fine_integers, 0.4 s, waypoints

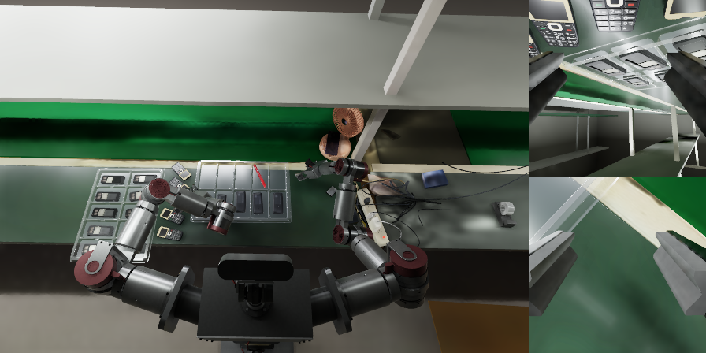R 590 -204 70, 45 28 -85, 63 -77 8, 56. L 434 365 89, 39 72 -58, -88 48 1, 69. Camera -163 -8 1319, 50 -1 -87, 1 -100 2
59047,-20356,7028,-27338,-10114,-8157,5564,43418,36500,8851,-11388,19407,6016,6880

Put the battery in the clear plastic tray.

52804,-34904,4357,-26177,-11469,-6866,5682,43427,36484,8860,-11403,19399,5999,6960
